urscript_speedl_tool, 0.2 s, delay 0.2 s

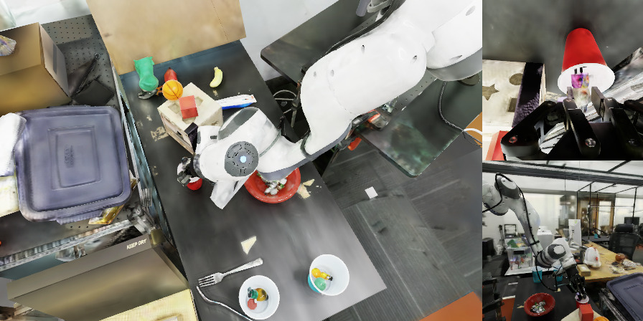R -146 828 414, -43 82 37, -62 3 -78, 30. Camera 945, 0 89 46, 100 0 0

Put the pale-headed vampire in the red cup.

speedl(in_tool([0.001, -0.004, -0.001, -0.01, 0.02, 0.01]), a=5)
rq_move(255)
